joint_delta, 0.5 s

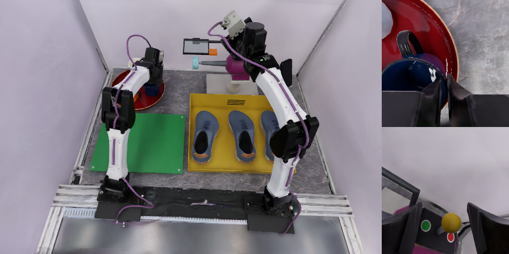R joints 21 114 119 -18 11 -38, 566 -135 374, 96 18 -20, 27 -74 62, 70. L joints -8 131 112 -33 -4 -5, 563 233 91, 62 -2 -78, -3 -100 0, 7. Camera -165 19 903, 50 2 -86, 7 -100 2

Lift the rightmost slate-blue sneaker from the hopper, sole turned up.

R515361351500522514501 L500504472533500500493
